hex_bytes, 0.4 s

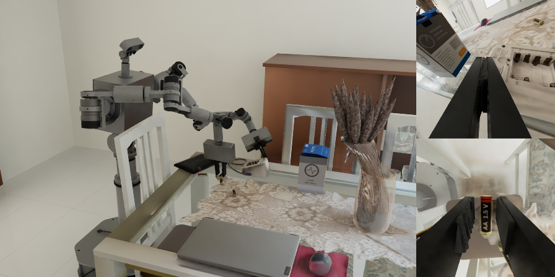R 62 814 1752, 7 99 15, 89 0 -45, 25. L 275 748 1828, 19 30 -94, -90 42 -5, 0. Camera 836, 0 34 94, 100 0 0

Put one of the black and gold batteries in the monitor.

8067FC82B800800800A8B7E281A7FA7EB7DF80CFFF
